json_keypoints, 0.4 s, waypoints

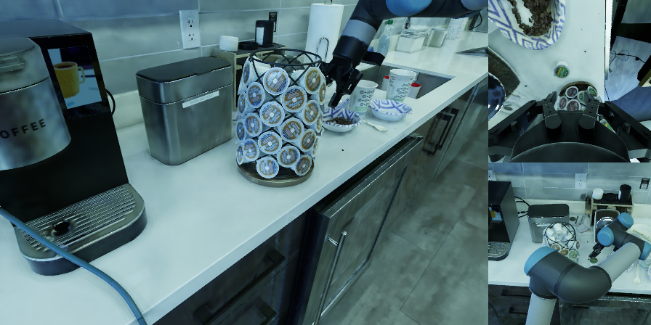R 621 42 141, -5 46 -89, -100 3 7, 60. Camera 72 569 402, 74 -39 -54, -45 -89 2
{"arm": {"points": [626.9, -12.8, 247.7, 661.0, 40.7, 138.2, 581.4, 43.4, 143.9]}}

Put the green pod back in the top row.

{"arm": {"points": [644.4, 29.5, 186.4, 681.7, 39.4, 66.0, 601.8, 35.8, 67.5]}}
